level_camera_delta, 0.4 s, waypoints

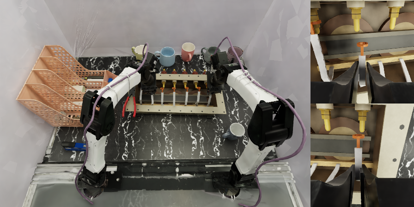R 264 728 498, 0 90 43, 100 1 -2, 9. L -31 740 512, 19 91 38, 98 -19 -5, 9. Camera 847, -2 86 51, 100 2 0

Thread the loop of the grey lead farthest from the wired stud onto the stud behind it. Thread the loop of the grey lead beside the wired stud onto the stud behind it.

R505516482478503500491 L492507513499500505491
